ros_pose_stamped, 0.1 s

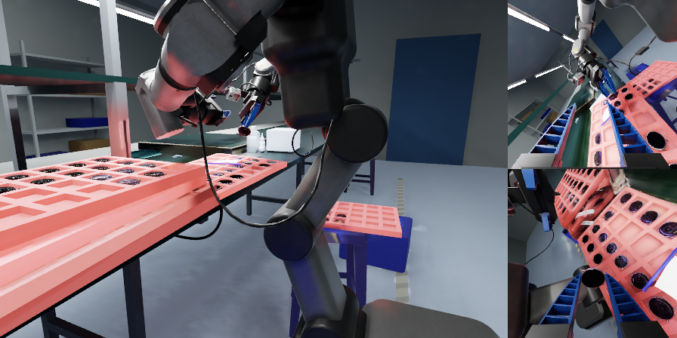R 216 -103 161, -2 77 -64, 68 -46 -57, 43. L 240 30 239, -1 -100 1, -75 0 -67, 60. Camera -201 862 245, 36 -91 -21, -93 -37 0
right_pose: {position: {x: 0.2156, y: -0.1031, z: 0.1606}, orientation: {x: -0.840, y: -0.334, z: -0.148, w: 0.400}}
right_gripper: {position: 0.0430}
left_pose: {position: {x: 0.2397, y: 0.0300, z: 0.2393}, orientation: {x: 0.285, y: -0.643, z: 0.647, w: 0.293}}
left_gripper: {position: 0.0597}

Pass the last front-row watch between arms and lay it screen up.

right_pose: {position: {x: 0.1997, y: -0.1191, z: 0.1204}, orientation: {x: -0.895, y: -0.370, z: -0.091, w: 0.231}}
right_gripper: {position: 0.0315}
left_pose: {position: {x: 0.2402, y: 0.0355, z: 0.2373}, orientation: {x: 0.285, y: -0.644, z: 0.647, w: 0.293}}
left_gripper: {position: 0.0601}
